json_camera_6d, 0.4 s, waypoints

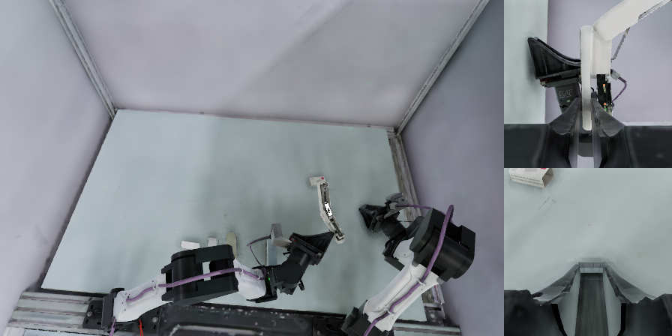R 380 134 1019, -43 -66 62, 90 -34 26, 24. L 214 191 865, 54 -71 46, 1 -53 -85, 9. Camera 938, 2 -54 -84
{"right": {"position": [0.380, 0.134, 1.019], "rotation": [-0.042, -0.672, -0.740, 0.903, -0.342, 0.260], "gripper": 0.024}, "left": {"position": [0.214, 0.191, 0.865], "rotation": [-0.840, -0.464, 0.280, 0.014, -0.534, -0.845], "gripper": 0.009}}

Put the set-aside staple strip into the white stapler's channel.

{"right": {"position": [0.381, 0.124, 1.005], "rotation": [-0.051, -0.656, -0.753, 0.903, -0.353, 0.246], "gripper": 0.000}, "left": {"position": [0.214, 0.190, 0.865], "rotation": [-0.841, -0.461, 0.283, 0.010, -0.536, -0.844], "gripper": 0.000}}
